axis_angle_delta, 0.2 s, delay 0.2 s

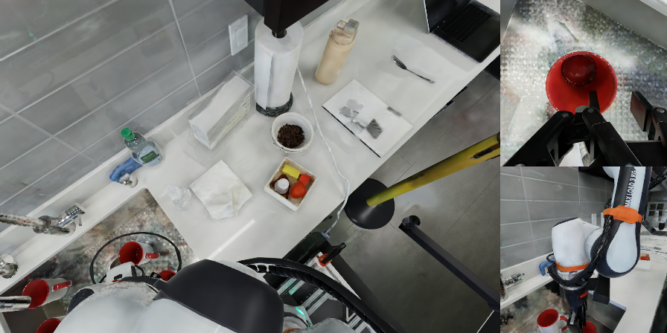R 308 248 -9, -10 -1 -100, -48 88 4, 38. Camera 229 -60 849, 26 -21 -94, -61 -79 0

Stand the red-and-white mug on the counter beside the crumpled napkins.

position: 0.9 -4.8 0.6; rotation: 0.02 0.31 -0.95 14.3; gripper: 3.8
